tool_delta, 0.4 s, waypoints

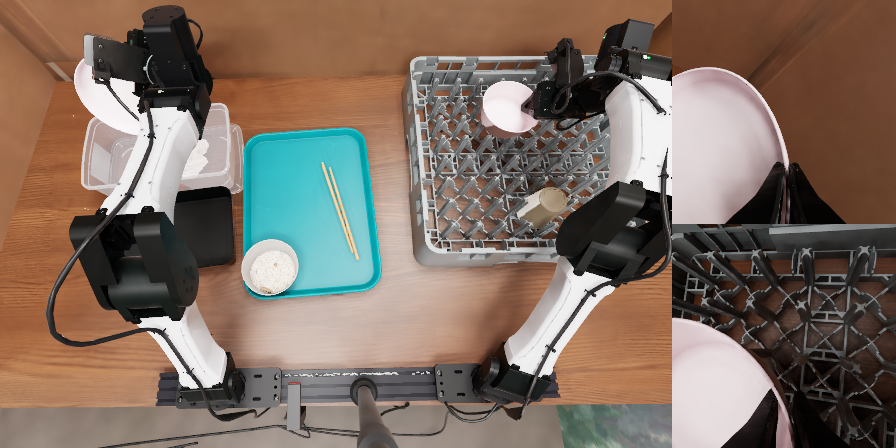R 398 630 475, -22 85 47, 98 20 10, 7. L -373 493 488, -81 21 55, 27 -69 67, 5. Camera 792, -1 95 33, 100 1 0

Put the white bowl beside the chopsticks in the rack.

R508522498494501506493 L498507492499498505495
